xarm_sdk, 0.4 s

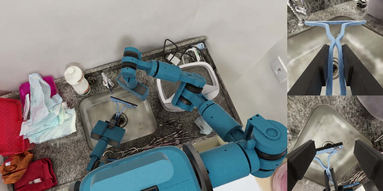R 409 -102 150, 3 -7 -100, -79 -61 2, 59. L 340 23 64, 66 -50 -56, -61 -79 -1, 17. Camera 58 -28 1241, 29 -9 -95, -31 -95 0
right.set_servo_cartesian([408.7, -101.8, 150.4, 179.1, -4.3, -52.4])
right.set_gripper_position(698)
left.set_servo_cartesian([339.8, 23.0, 64.2, -178.6, -56.0, -39.1])
left.set_gripper_position(205)

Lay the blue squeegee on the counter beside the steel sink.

right.set_servo_cartesian([408.8, -103.0, 156.8, 179.1, -4.3, -52.4])
right.set_gripper_position(682)
left.set_servo_cartesian([260.3, 98.8, 64.1, -178.4, -56.0, -23.7])
left.set_gripper_position(0)
